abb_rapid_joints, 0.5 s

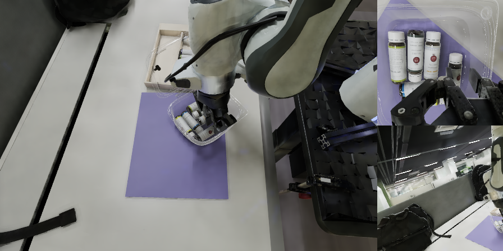R joints -15 24 21 -148 -1 166 -35, 403 82 47, -10 12 -99, -63 76 15, 33. Camera 452 351 566, 3 -45 -89, -100 -7 0
MoveAbsJ [-15.4,24.0,21.3,-147.7,-1.0,165.9,-34.9], vmax, fine, tool0;
g_MoveTo 32.9;

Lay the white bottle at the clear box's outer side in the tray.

MoveAbsJ [-12.0,28.1,18.0,-145.5,-2.5,168.2,-32.8], vmax, fine, tool0;
g_MoveTo 32.0;
